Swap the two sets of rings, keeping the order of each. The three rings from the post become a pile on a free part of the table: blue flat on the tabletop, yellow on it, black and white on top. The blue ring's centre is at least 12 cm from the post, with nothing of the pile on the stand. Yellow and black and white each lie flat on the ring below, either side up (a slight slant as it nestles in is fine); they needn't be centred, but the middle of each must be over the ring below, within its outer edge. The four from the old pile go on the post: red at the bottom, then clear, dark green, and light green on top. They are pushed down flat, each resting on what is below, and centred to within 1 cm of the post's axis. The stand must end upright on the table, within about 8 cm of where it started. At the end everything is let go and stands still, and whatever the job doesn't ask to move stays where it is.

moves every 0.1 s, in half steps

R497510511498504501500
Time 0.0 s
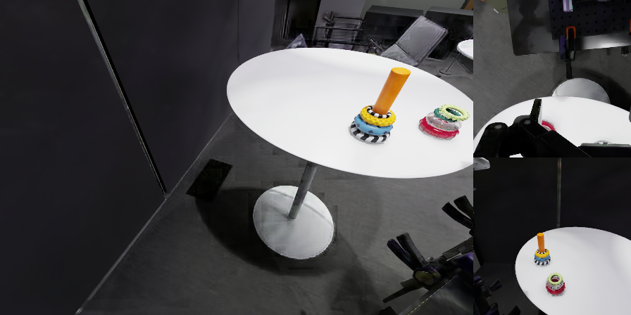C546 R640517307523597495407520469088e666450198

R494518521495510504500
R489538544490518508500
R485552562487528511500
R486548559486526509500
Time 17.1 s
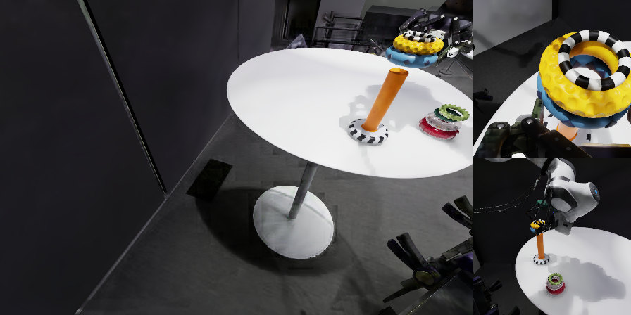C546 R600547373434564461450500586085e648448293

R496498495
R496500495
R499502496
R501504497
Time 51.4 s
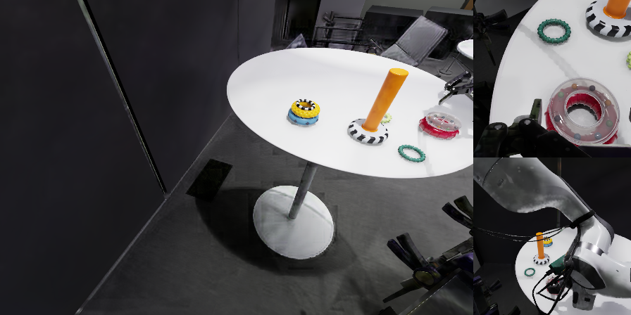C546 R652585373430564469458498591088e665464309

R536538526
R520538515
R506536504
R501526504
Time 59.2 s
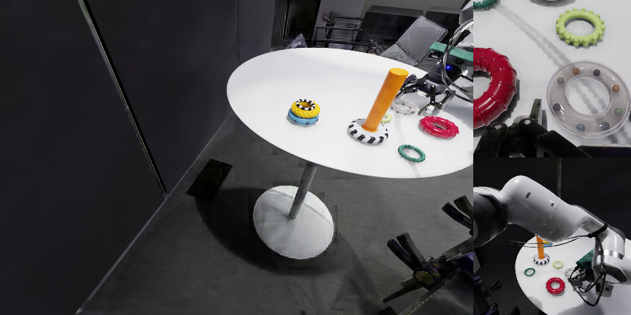C546 R642600402431564467457501590088e665496324

R500490506
R500490506
R501492502
R500494500
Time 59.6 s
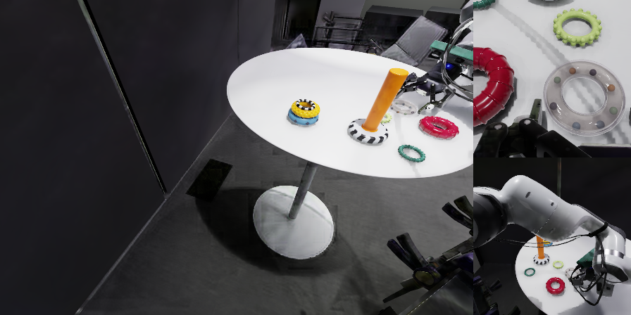C546 R642599403431564467457500590088e666496324

R499496496
R499496496
R515482499
R528470503
R552460487
R570454470
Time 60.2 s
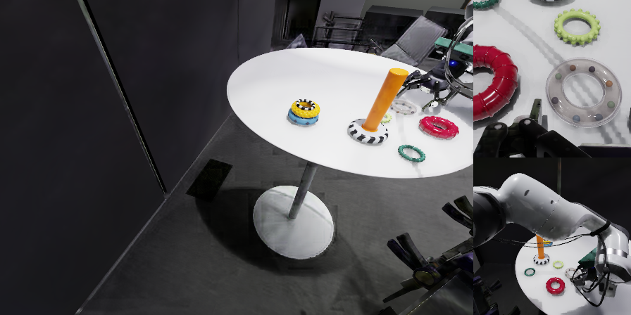C546 R645596404431565468458500591088e667495324

R573460461
R568474437
R559490417
R553500400
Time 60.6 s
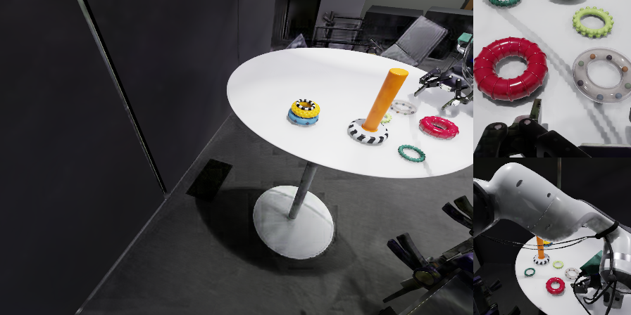C546 R656593398429564469459499591088e670490322

R534500419
R523506423
R516512427
R512518429503496495500
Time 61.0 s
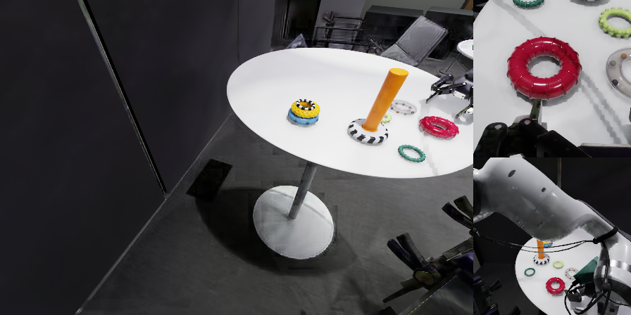C546 R660595389429562468458500591088e671485319

R511518431503496495500
R511514439503498495500
R504510450500498494500
R499510460500498494500
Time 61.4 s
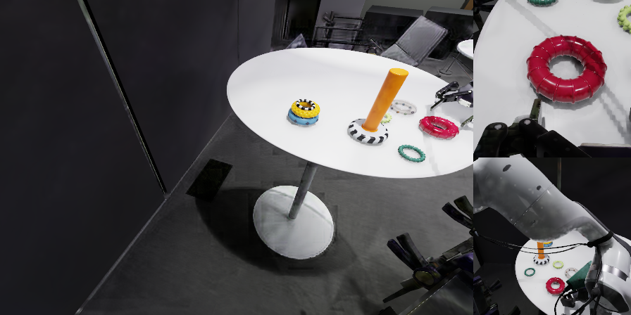C546 R660597383429562468459500591088e671481318

R496510468503496495500
R492512471503496495500
R491512472503496495500
R489512474503496495500
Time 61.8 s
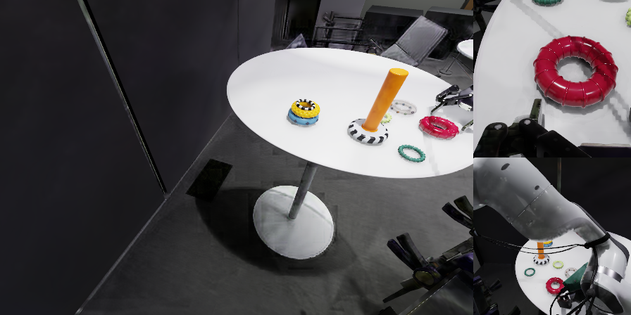C546 R660599380429562468459500591088e671480317

R491510478503496495500
R492506484503496495500
R496504487503496495500
R496502489
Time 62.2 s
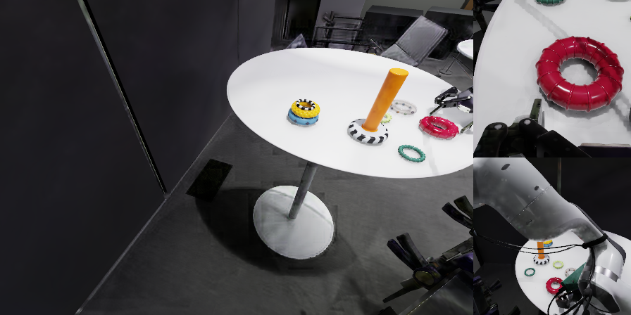C546 R659599379429563467458500591088e670479317

R499500490
R499500490
R499502490
R498500488
R499500490
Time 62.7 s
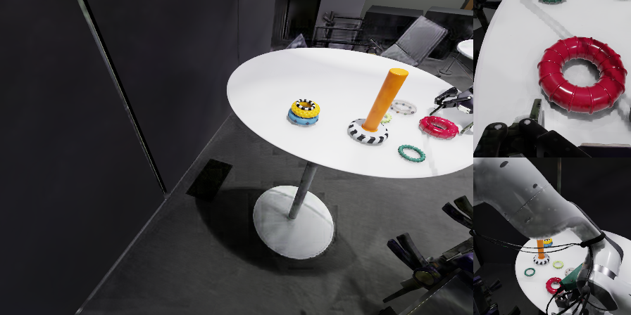C546 R658600378430564467457500590088e670478317

R500500494
hold
hold
hold
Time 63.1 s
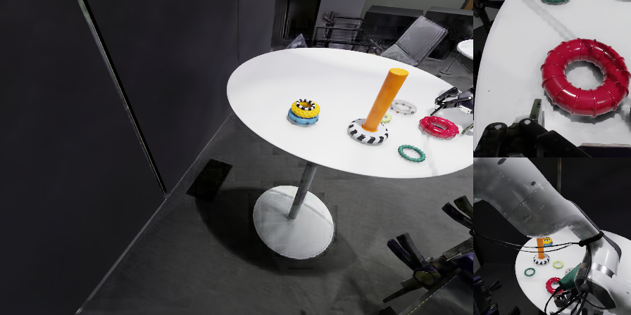C546 R658599377431564467457500590088e670477316

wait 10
R489502499
R482504496
R477506493
R480506492
R482504491
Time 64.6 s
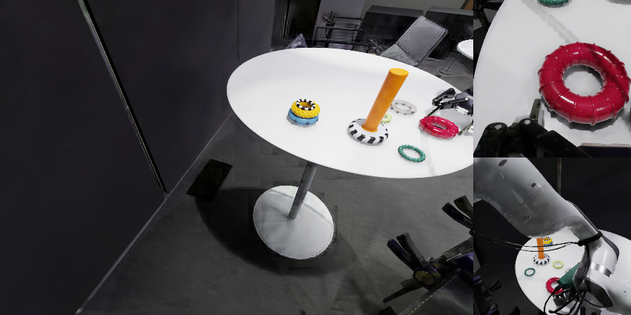C546 R656600377431564467456500590088e669477316

R482502491
R480500490
R477498489
R477496489
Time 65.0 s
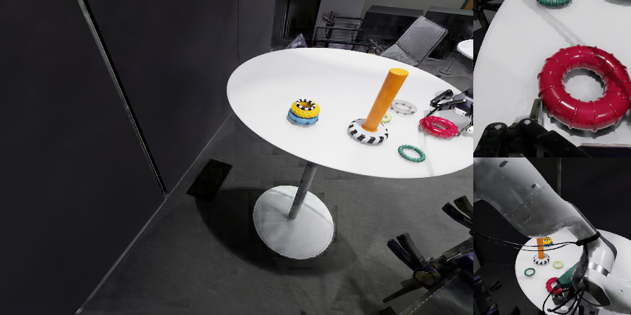C546 R654601376431564466456500590088e669477316

R482496489
R487496492
R489496493
R490496495
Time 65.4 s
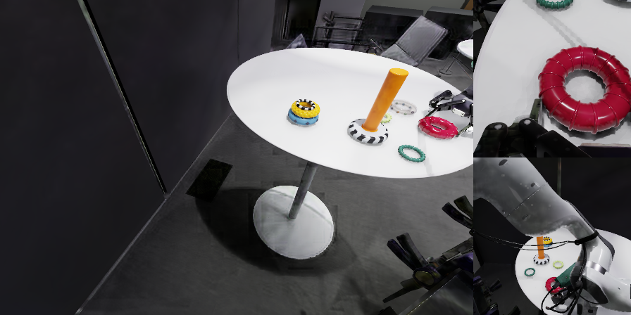C546 R653601375431564466456500590088e668476316

R492496496
R493496498
R498496501
hold
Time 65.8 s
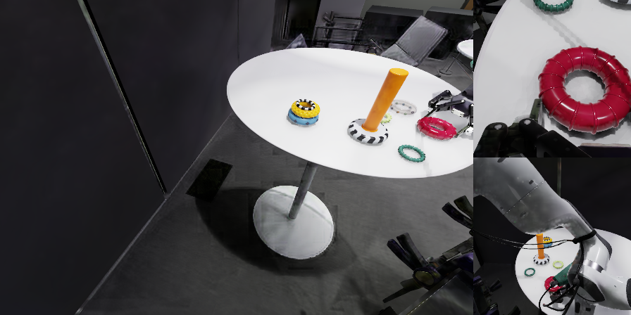C546 R652600375431564467457500590088e667474315

R503498501
hold
hold
hold
hold
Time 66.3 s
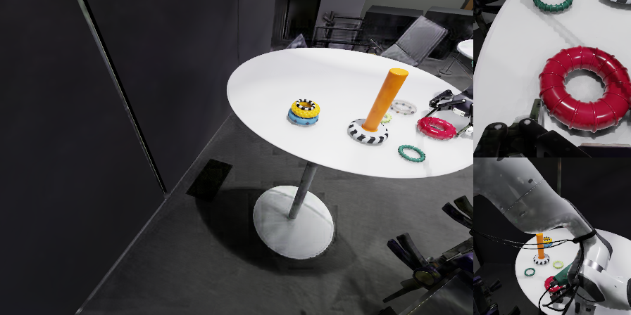C546 R652600375431564467457500590088e667474315

R500500500500500500460
R500500500500500500460
R500500500500500500460
R500502500500500500460
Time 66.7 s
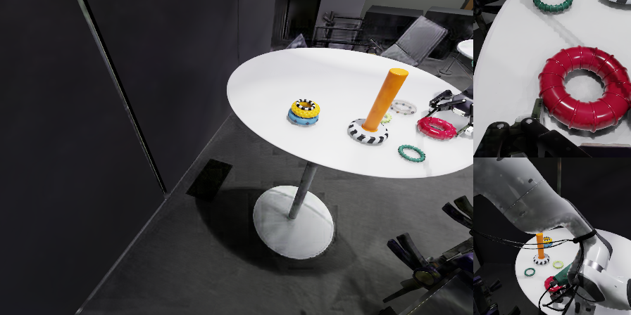C546 R652600375431564467457500590086e667474315

R500502500500500500460
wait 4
R500482500
R498462501
R492424501
R484390497
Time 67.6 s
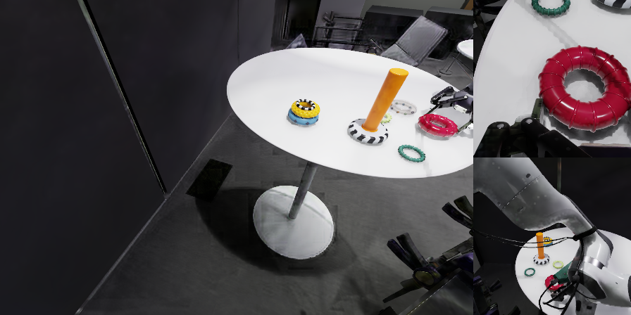C546 R652596376431565468457499590086e667471314

R470362491
R460348486
R445348480494500500490
R435354475494500500490
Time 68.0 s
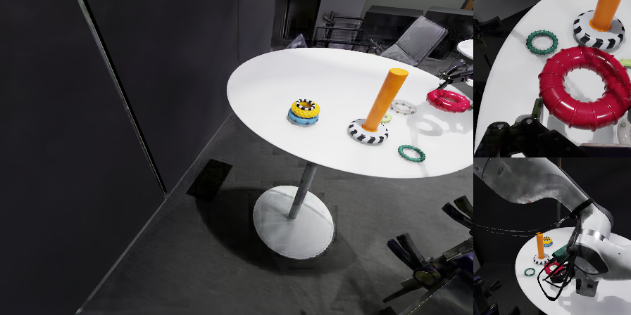C546 R646576377431565469457497590086e663461306

R422364473494500500490
R413372474494502500490
R399384475494502500490
R390394473494502500490
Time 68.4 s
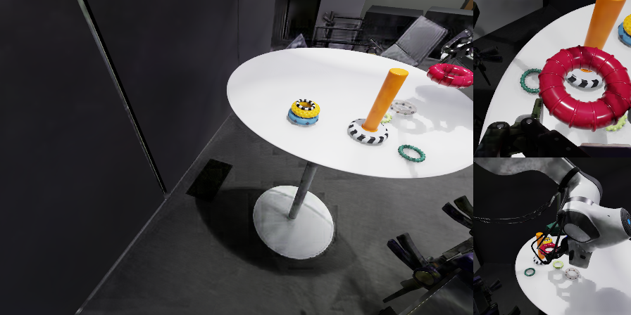C546 R632558376431565469457497590086e658452297

R392418475494502500490
R399438477494502500490
R407456480493502498490
R417476485495504497490
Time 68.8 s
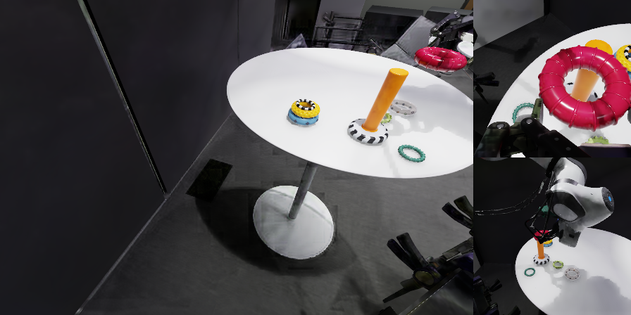C546 R616549373431564467456498590086e653447292

R427488491497504497490
R439494493
R452494495
R463494497
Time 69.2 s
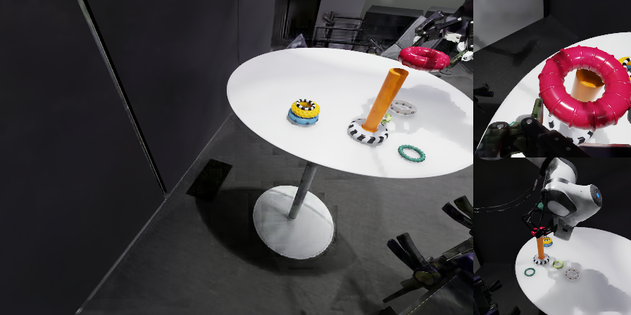C546 R607548372431564466455499589086e651446290

R470494499
R475496500
R477496501
R477496501
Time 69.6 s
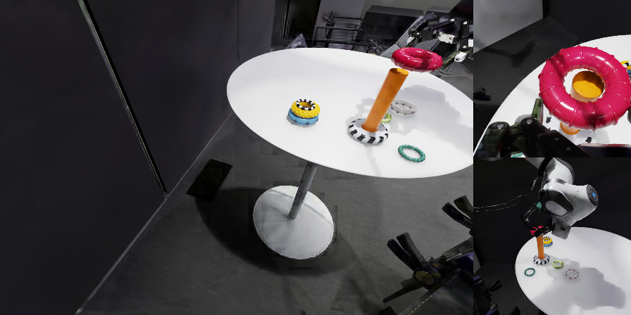C546 R603549371431564467456499590086e650446290

R477496501
R477496501
R484496501
R490494501
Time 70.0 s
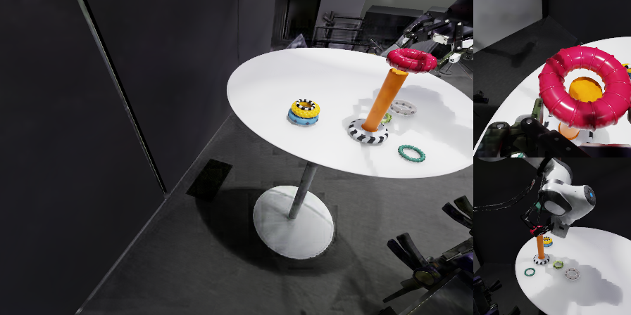C546 R601549371431564467456499590086e649446290

R494494502
R497494503
R497494503
R497492503
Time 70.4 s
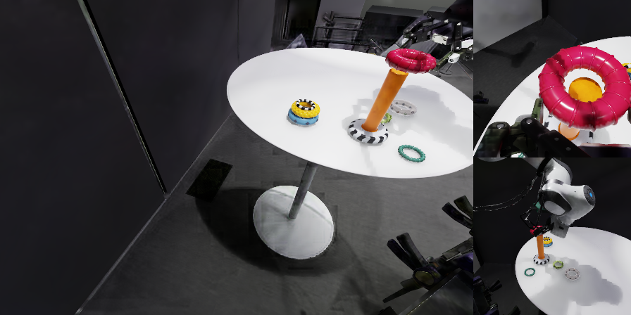C546 R600549371431564467456499590086e649446290

R496492501
R498494501
hold
hold
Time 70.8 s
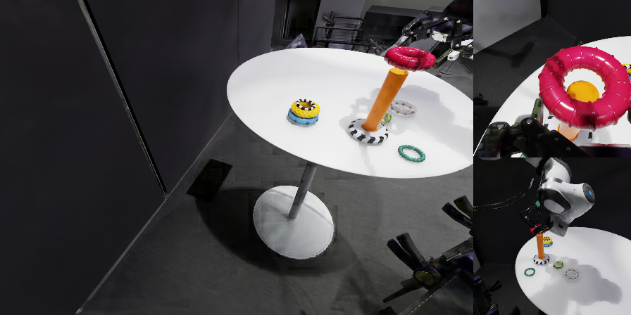C546 R599548372431565467457500590086e649445289

hold
hold
hold
hold
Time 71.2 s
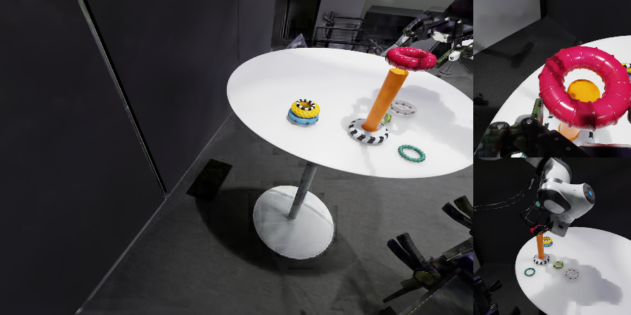C546 R600548371431564467457500590086e649445289

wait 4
R499502503
R496502506
R494504506
R492508509
R492522509
R495536510
R496552508
